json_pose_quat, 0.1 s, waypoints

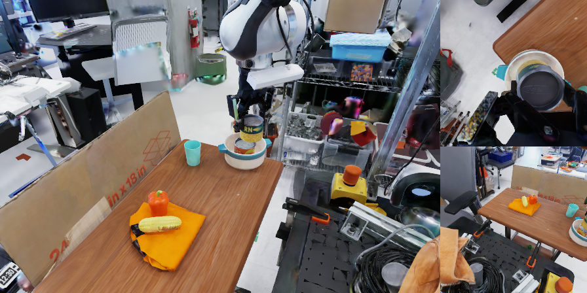R 517 -266 132, -4 0 -100, 59 81 -2, 65. Camera 290 406 531, 36 -75 -56, -90 -44 0
{"arm": {"position": [0.517, -0.266, 0.132], "rotation": [0.017, -0.310, -0.951, 0.005], "gripper": 0.065}}

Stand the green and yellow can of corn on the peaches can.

{"arm": {"position": [0.536, -0.273, 0.107], "rotation": [0.001, -0.299, -0.954, 0.001]}}
